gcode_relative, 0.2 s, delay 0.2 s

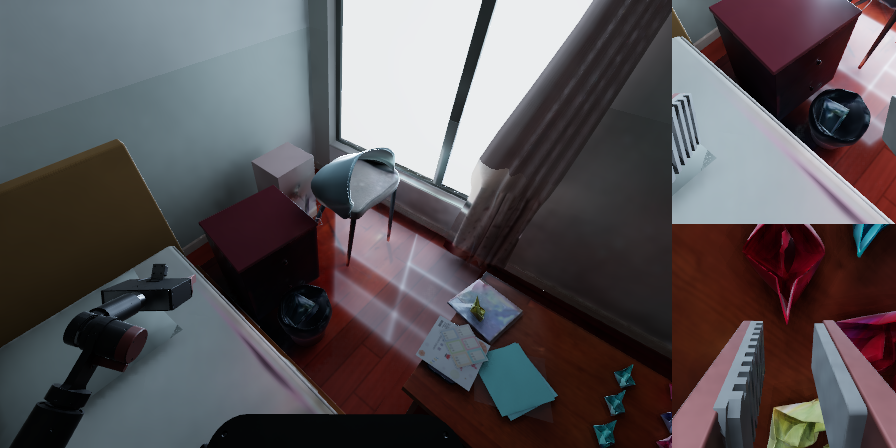R 114 -656 82, 3 0 -100, -7 -100 0, 17. L 549 391 215, 75 -1 -66, 1 -100 2, 70. Base. Camera 106 0 881, 69 0 -72, 0 -100 0

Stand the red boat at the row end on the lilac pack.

T1 G91 G1 X-0.2 Y-0.2 Z-5.1 A0.0 B0.0 C0.0 S17.9
